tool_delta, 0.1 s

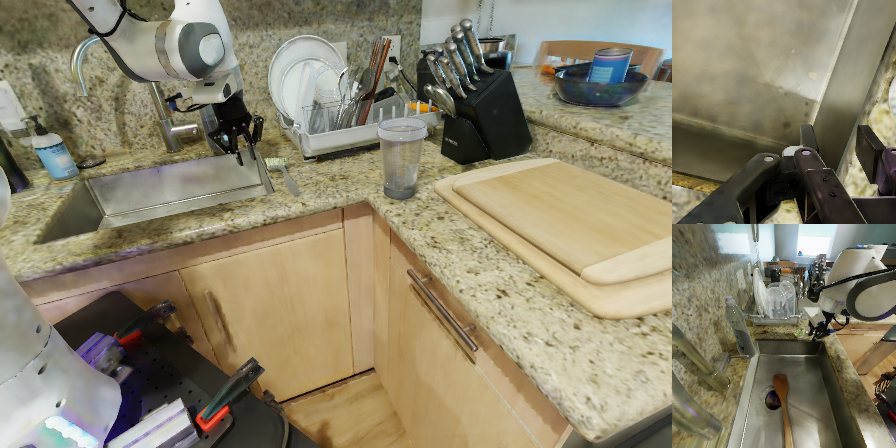R -248 301 790, 3 99 15, 79 -11 60, 33. Camera 522, -4 55 84, 100 7 0

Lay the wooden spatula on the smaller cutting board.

R528461507504500473499
